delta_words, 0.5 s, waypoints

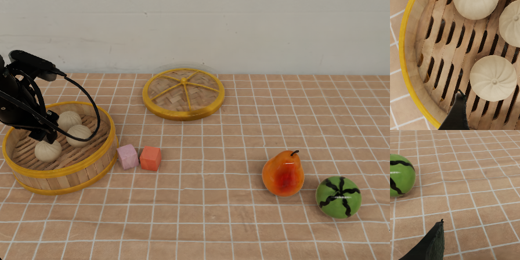R 374 397 155, 20 40 90, 98 -6 -19, 100. L -293 406 451, -2 92 38, 91 18 -38, 67. Camera 525, 1 67 74, 100 -1 0

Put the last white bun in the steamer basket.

R tipaway 0 L left 1 up 12 near 20 tipnear 1 cw 1 open 1
